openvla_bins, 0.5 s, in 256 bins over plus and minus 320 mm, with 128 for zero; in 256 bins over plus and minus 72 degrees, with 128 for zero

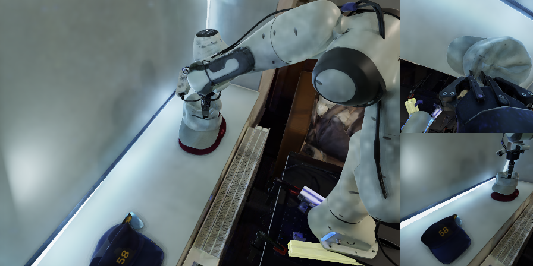R 24 -81 1045, 1 66 75, 7 -75 66, 26. Camera 905, 0 -67 -75

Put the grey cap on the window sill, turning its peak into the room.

128 128 128 128 128 129 1
